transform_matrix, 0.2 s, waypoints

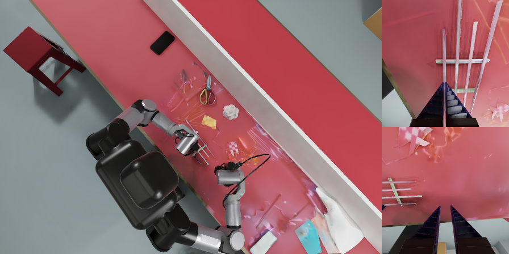R 296 -231 102, 0 0 -100, 0 -100 0, 26. L 253 17 33, 0 0 -100, 100 -2 0, 6. Camera 211 -63 1498, 9 12 -99, 80 -60 0
right matrix: 1.000 -0.003 0.002 0.296 -0.003 -1.000 -0.002 -0.231 0.002 0.002 -1.000 0.102; gripper: 0.026
left matrix: 0.019 1.000 -0.003 0.253 1.000 -0.019 0.002 0.017 0.002 -0.003 -1.000 0.033; gripper: 0.006

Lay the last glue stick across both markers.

right matrix: 1.000 -0.005 0.003 0.296 -0.005 -1.000 -0.004 -0.231 0.003 0.004 -1.000 0.102
left matrix: 0.020 1.000 -0.002 0.254 1.000 -0.020 0.004 0.017 0.004 -0.002 -1.000 0.026; gripper: 0.000
